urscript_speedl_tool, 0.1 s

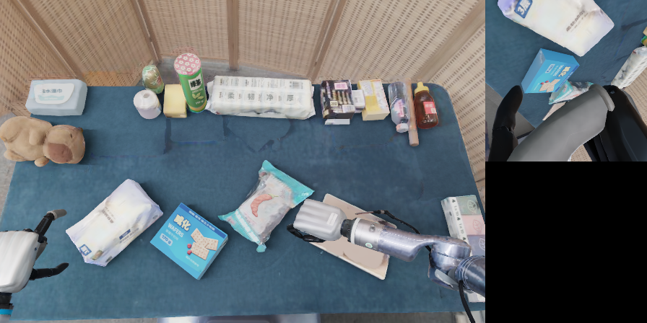R 155 784 94, -19 87 -46, -95 -4 32, 0, tips -18 102 99, -44 114 128, -43 84 83, -61 79 76, -72 80 61. L -377 659 71, 54 77 33, -1 -39 92, 99, tips 21 74 137, 30 162 139, 29 76 82, 46 82 73, 59 83 56. Camera 874, 0 93 36, 100 -1 0

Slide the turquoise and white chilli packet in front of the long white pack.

speedl(in_tool([-0.006, 0.024, 0.014, 0.14, 0.04, -0.05]), a=5) # right
rq_move(255) # right
set_thumb([0.000, 0.000, 0.000]) # right
set_index([0.000, 0.000, 0.000]) # right
set_middle([0.000, 0.000, 0.000]) # right
set_ring([0.000, 0.000, 0.000]) # right
set_little([0.000, 0.000, 0.000]) # right
speedl(in_tool([0.000, 0.000, 0.000, 0.00, 0.00, 0.00]), a=5) # left
rq_move(0) # left
set_thumb([0.000, 0.000, 0.000]) # left
set_index([0.000, 0.000, 0.000]) # left
set_middle([0.000, 0.000, 0.000]) # left
set_ring([0.000, 0.000, 0.000]) # left
set_little([0.000, 0.000, 0.000]) # left
